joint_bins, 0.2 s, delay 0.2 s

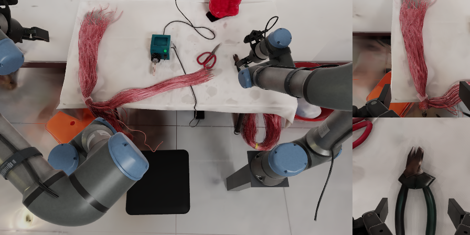R joints -71 -100 -131 -19 92 -6, 519 -355 60, 30 15 -94, 43 -90 0, 78. L joints -44 -53 -110 -85 70 40, 372 475 419, 48 1 -87, 2 -100 0, 87. Camera -165 -18 1038, 37 1 -93, 0 -100 -2

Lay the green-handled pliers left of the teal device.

128 122 126 136 128 128 229 128 128 128 128 128 128 255
